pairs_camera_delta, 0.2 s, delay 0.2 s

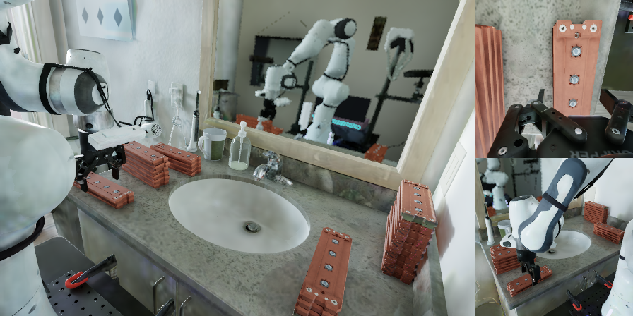R -380 75 696, -11 92 38, -50 28 -82, 88. Camera 401, 11 -92 -38

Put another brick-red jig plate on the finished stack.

position x=+3 y=+2 z=-1 rotation rx=+0.2 ry=+0.1 rz=-0.1
